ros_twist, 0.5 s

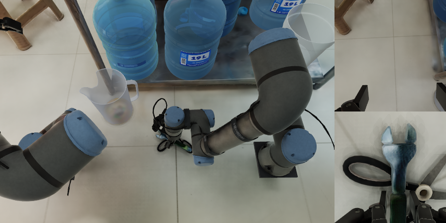R 116 -35 27, 0 0 -100, 87 -48 -1, 33. L 372 549 516, 46 0 -89, 0 -100 0, 88. Camera -232 -17 1128, 42 1 -91, -1 -100 -1

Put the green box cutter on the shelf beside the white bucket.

right_twist: {linear: {x: 0.002, y: -0.010, z: 0.057}, angular: {x: 0.00, y: 0.00, z: -0.03}}
right_gripper: {position: 0.000}
left_twist: {linear: {x: 0.000, y: 0.000, z: 0.000}, angular: {x: 0.00, y: 0.00, z: 0.00}}
left_gripper: {position: 0.088}
